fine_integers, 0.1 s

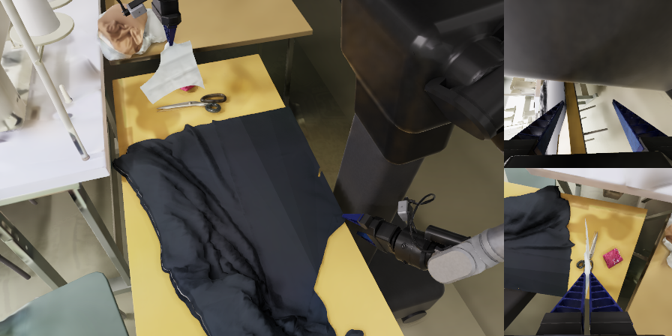R 429 -488 271, 14 3 -99, 21 -98 0, 9. L 37 84 -30, 38 -80 -46, -52 23 -82, 96. Camera 463 556 904, -17 -62 -77, -96 27 0
42890,-48764,27052,-30972,-3312,-2246,863,3712,8376,-2977,-10623,24398,-16171,9629

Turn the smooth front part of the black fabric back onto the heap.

42888,-48771,27050,-30974,-3283,-2262,0,3568,8609,-3208,-10666,24485,-15954,9521
